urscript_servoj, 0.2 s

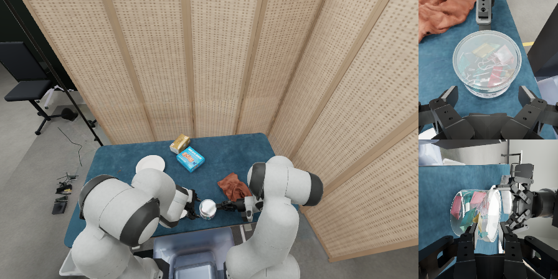R joints -7 22 -11 -154 75 103 49, 308 -138 75, 6 95 -31, 2 31 95, 31. L joints -41 9 9 -155 -99 146 109, 306 -18 57, -2 -62 -78, -100 4 -1, 85. Camera -57 -39 1108, 65 -4 -76, -2 -100 3
servoj([-0.1269, 0.3807, -0.1917, -2.6836, 1.3052, 1.7991, 0.8531]) # right
rq_move(163) # right
servoj([-0.7128, 0.1580, 0.1493, -2.6992, -1.7272, 2.5445, 1.8944]) # left
rq_move(0) # left

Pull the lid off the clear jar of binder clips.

servoj([-0.1135, 0.3742, -0.1879, -2.7011, 1.3129, 1.8309, 0.8464]) # right
rq_move(161) # right
servoj([-0.7193, 0.2377, 0.1387, -2.6528, -1.7646, 2.5426, 1.9252]) # left
